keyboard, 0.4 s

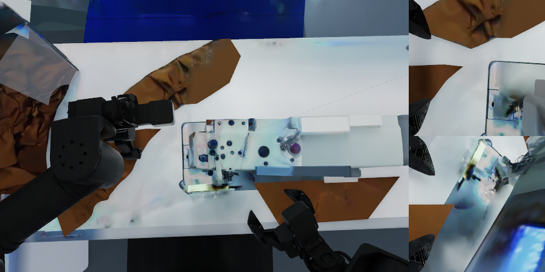R 179 815 -67, -28 84 47, 86 0 51, 92. L -140 815 106, 15 99 1, 9 0 -100, 92. Camera 862, 3 99 11, 100 -3 0

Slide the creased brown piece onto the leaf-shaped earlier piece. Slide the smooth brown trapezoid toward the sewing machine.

R> x4 L> x4
